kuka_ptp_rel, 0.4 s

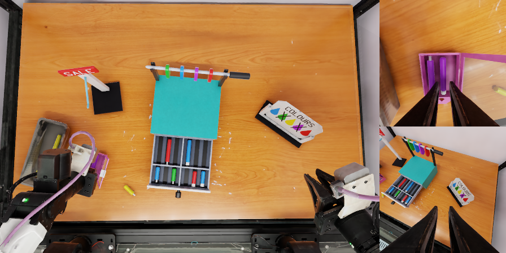R joints 1 51 66 -63 -14 -14, 235 -262 281, 65 25 -72, 35 -94 0, 18. L joints -5 75 34 -38 2 12, 221 285 30, 19 -5 -98, -27 -96 0, 17. Camera 298 -3 755, 8 -2 -100, 0 -100 2

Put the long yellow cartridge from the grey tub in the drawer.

R: GRIP(17.6)
L: PTP_REL {A1 -0.15, A2 -2.20, A3 3.07, A4 -5.26, A5 -0.30, A6 0.27}
L: GRIP(18.2)
